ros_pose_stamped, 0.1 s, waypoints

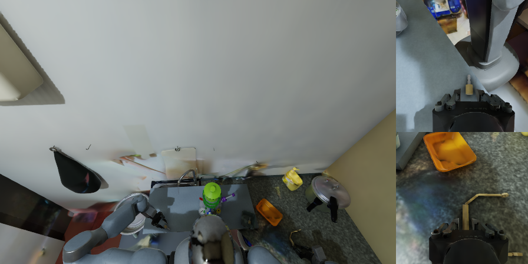R 95 -626 14, 50 8 -86, 18 -98 2, 28. L 255 271 47, -25 -43 -87, -85 53 -2, 33. Camera -41 38 1313, 70 -3 -72, -5 -100 -1
right_pose: {position: {x: 0.0949, y: -0.6261, z: 0.0136}, orientation: {x: -0.961, y: -0.092, z: -0.261, w: 0.015}}
right_gripper: {position: 0.0284}
left_pose: {position: {x: 0.2547, y: 0.2706, z: 0.0472}, orientation: {x: 0.465, y: -0.847, z: 0.131, w: 0.220}}
left_gripper: {position: 0.0329}

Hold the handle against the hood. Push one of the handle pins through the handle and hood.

right_pose: {position: {x: 0.0953, y: -0.6269, z: 0.0125}, orientation: {x: -0.961, y: -0.091, z: -0.261, w: 0.014}}
right_gripper: {position: 0.0000}
left_pose: {position: {x: 0.2526, y: 0.2713, z: 0.0451}, orientation: {x: 0.463, y: -0.848, z: 0.124, w: 0.226}}
left_gripper: {position: 0.0028}
